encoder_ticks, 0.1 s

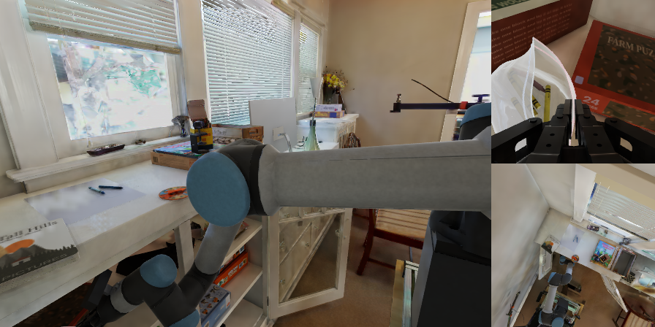R joints -167 7 58 -207 -73 -25, 768 390 -295, 67 45 -59, 65 -74 17, 3. Camera 134 534 270, 54 -79 -28, -83 -56 -4
149,2128,2705,-304,1215,1763,3

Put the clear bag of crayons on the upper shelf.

153,2142,2679,-292,1211,1766,0
